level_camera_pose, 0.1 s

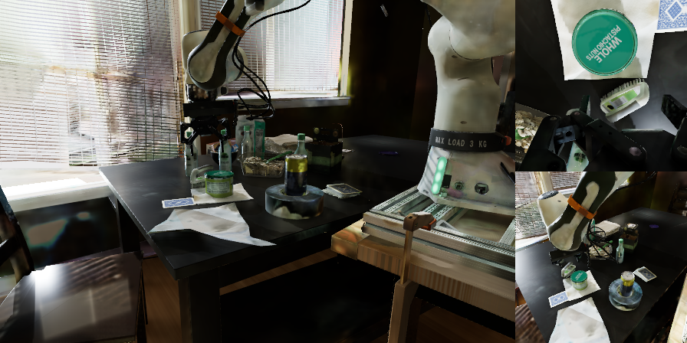R -155 189 972, 2 98 19, -97 7 -25, 87. Camera 309, 0 24 97, 100 0 0
R461547493502598519403507475087

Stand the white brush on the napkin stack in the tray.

R458547498508596525400508501088
